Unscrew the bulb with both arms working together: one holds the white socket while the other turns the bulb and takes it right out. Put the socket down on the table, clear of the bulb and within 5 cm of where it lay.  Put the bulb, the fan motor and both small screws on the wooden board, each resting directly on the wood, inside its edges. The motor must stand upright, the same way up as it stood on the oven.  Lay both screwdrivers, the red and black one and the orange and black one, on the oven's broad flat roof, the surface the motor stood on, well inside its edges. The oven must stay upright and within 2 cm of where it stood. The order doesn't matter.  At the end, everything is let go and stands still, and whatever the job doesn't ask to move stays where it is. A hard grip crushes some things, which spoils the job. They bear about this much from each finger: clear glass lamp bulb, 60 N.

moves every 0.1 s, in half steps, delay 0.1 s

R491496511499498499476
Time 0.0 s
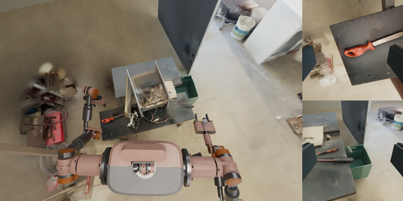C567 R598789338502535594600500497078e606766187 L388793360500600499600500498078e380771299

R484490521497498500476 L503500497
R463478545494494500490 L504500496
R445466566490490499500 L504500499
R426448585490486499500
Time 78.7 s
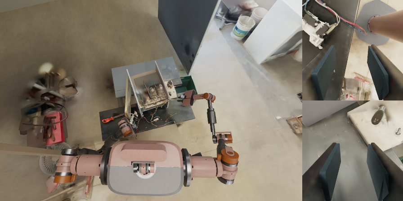C567 R560821382441578523527492596027e615773285 L456808310508600503543500410034e405786264

R481496395504472487500
R467498398504472487500
R445502397504470487500
R430504395503468486500
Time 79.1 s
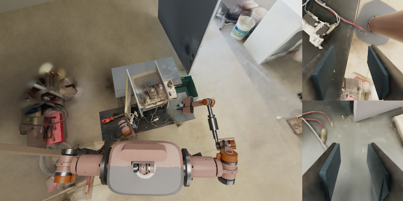C567 R555820361445582514506487599027e620776274 L456808310508600503543500410034e405786264

R424506409504470487500
R428506428504474490500
R442504447503480492500
R455502463501484493500
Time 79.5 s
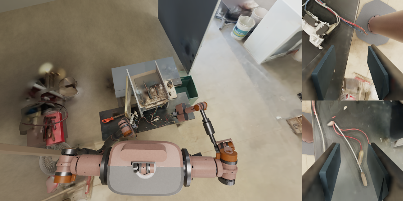C567 R542821344450587505485485598027e617778271 L456808310508600503543500410034e405786264

R442504462503482492500
R425504456503478492500
R397504453503470489500
R381506454506466486500
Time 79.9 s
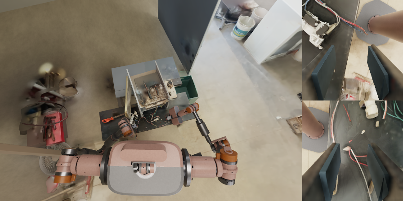C567 R530823336456590500470486594027e610780274 L456808310508600503543500410034e405786264

R370504457506464486500
R370506460504464484500
R370508463503466486500e385486546
R371508464504466487500e385478540
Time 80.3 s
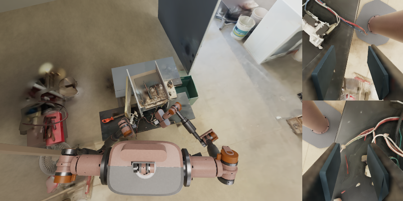C567 R504824327466594493447487584027e591779283 L456808310508600503543500410034e405786264

R398510471504474490500
R419510478503478492500
R453516487503488494500
R477520494
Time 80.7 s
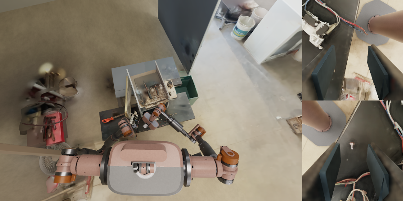C567 R485826322474596490432489573027e574775289 L456808310508600503543500410034e405786264

R494514497e503496508
R501506499e506494511
hold
hold
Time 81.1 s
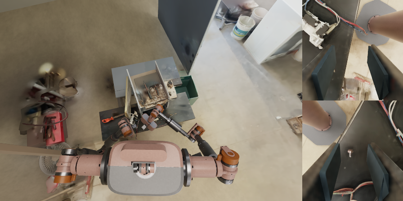C567 R483828321475596490431489572027e572774290 L456808310508600503543500410034e405786264

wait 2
R500508500499502499500
R500518500497504500500
R501536501499506501500
R501548501500508500500
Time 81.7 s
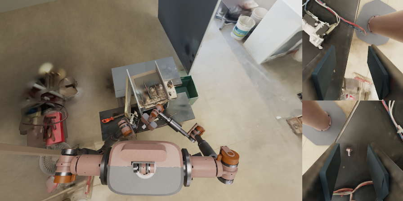C567 R483830322474596490433489573027e573774290 L456808310508600503543500410034e405786264

R503542500
R501528499e506500503
R500512500500500500494e506498506
R501504499500500500494
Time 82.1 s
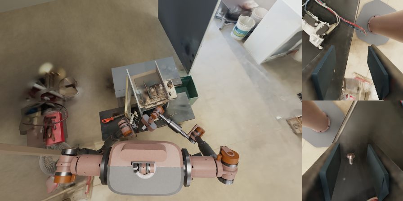C567 R483838321474596491435489575026e573776288 L456808310508600503543500410034e405786264

R501500501500500500488
R501500501500500500488
R500500500500500500490
R500500500500500500492
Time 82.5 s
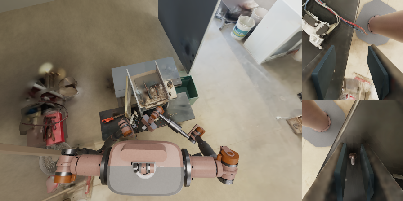C567 R483838321474596491435490575010e574776288 L456808310508600503543500410034e405786264

R500500500500500500495
R500500500500500500495
R500500500500500500495
R500500500500500500495
R500500500500500500504
hold
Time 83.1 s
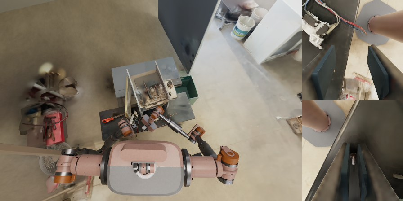C567 R483838321474596491435490575007e574776288 L456808310508600503543500410034e405786264

hold
hold
R504488501
R507476501
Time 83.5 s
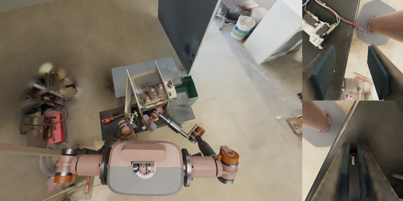C567 R483838321474596491435490575007e574776288 L456808310508600503543500410034e405786264

R521466507499504501500
R532460510497508503500
R566464519497516506500
R593468523499522507500
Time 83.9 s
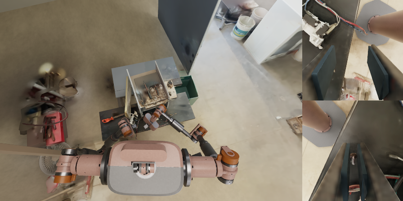C567 R488831323472596491438490578007e579776289 L456808310508600503543500410034e405786264

R617476530496526507500
R624478532494528508500
R629482539496530510500
R630484540496530510500
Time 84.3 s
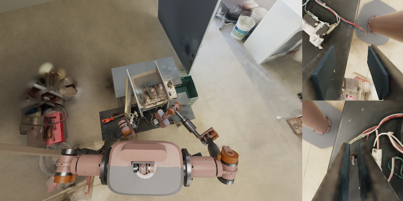C567 R511825329465594494454489588007e598778284 L456808310508600503543500410034e405786264

R627488549494532508500
R624492557494532508500
R620496567496530510500
R617498570496530510500
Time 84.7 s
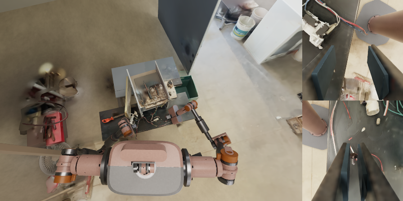C567 R535823339458591499475490596007e614777278 L456808310508600503543500410034e405786264

R607498580494532508500
R596496588494530508500
R577494601497528508500
R565494611497530508500
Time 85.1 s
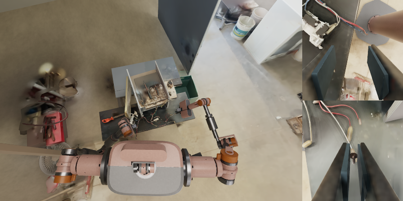C567 R555823356452588505496493600007e622773279 L456808310508600503543500410034e405786264

R539498610497528508500
R518502606497524508500
R492508615496526510500
R475514623494528511500
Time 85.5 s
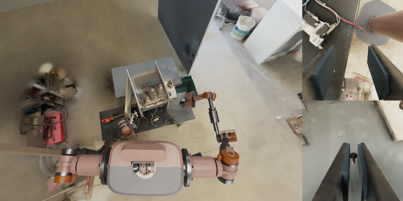C567 R564823378449585513516495599007e619769289 L456808310508600503543500410034e405786264

R463518613494526508500
R459522597496524507500
R464530566497516506500
R473536541499508504500
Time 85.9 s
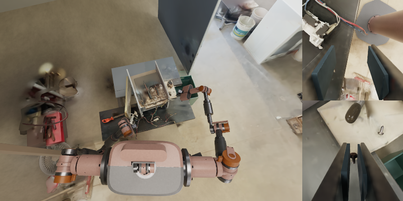C567 R558827400447583520534499594007e608763303 L456808310508600503543500410034e405786264

R484532518
R490524507
R494512503
R497504500
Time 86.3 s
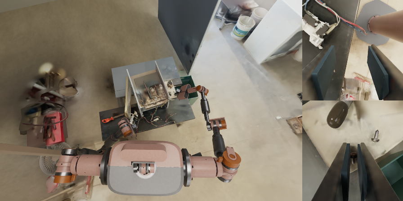C567 R555833404447582521536500593007e603761307 L456808310508600503543500410034e405786264

hold
hold
R500500500500500500514
R500500500500500500513
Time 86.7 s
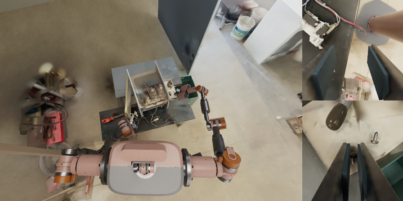C567 R555833404447582521537500593010e603761307 L456808310508600503543500410034e405786264

hold
hold
hold
hold
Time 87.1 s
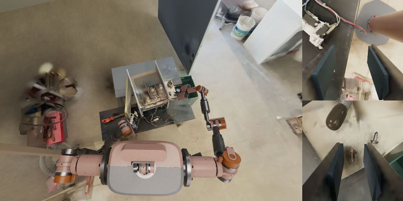C567 R555833404447582521537500593020e603761307 L456808310508600503543500410034e405786264

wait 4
R504486499
R510476496
R526452486
R541432476
R554428466
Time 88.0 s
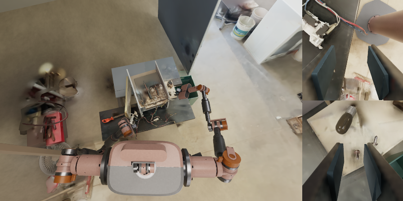C567 R557826402446582520536501593020e606762305 L456808310508600503543500410034e405786264

R558432462
R544452470
R530470482
R514486492
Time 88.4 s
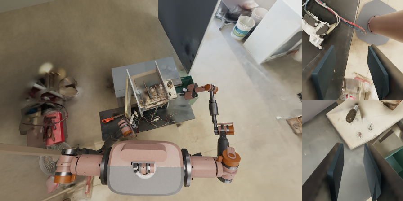C567 R567814396447582521536500593020e616763300 L456808310508600503543500410034e405786264

R506496497
hold
hold
hold
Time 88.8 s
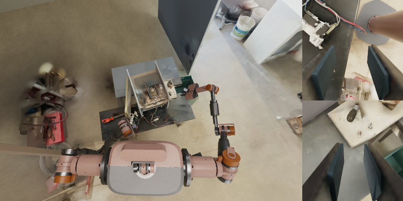C567 R567813395446582521536500593020e617763299 L456808310508600503543500410034e405786264

hold
hold
hold
hold
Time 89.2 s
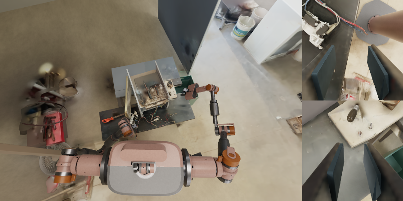C567 R567813395446582521536500593020e617763299 L456808310508600503543500410034e405786264

hold
hold
hold
hold
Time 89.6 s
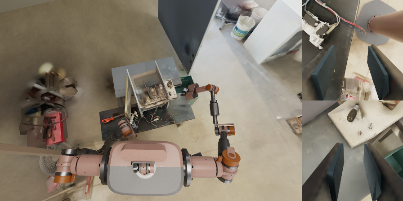C567 R567813395446582521536500593020e617763299 L456808310508600503543500410034e405786264

hold
hold
hold
hold
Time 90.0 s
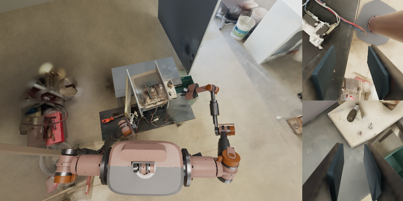C567 R567813395446582521536500593020e617763299 L456808310508600503543500410034e405786264

done
